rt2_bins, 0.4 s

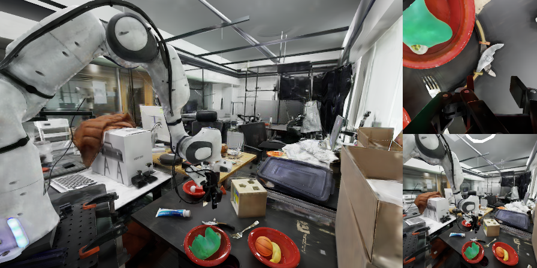R 579 -55 123, 1 0 -100, 14 99 0, 49. Camera 169 -563 574, 56 80 -20, 82 -57 0

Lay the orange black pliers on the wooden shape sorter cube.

0 134 131 103 114 112 113 134
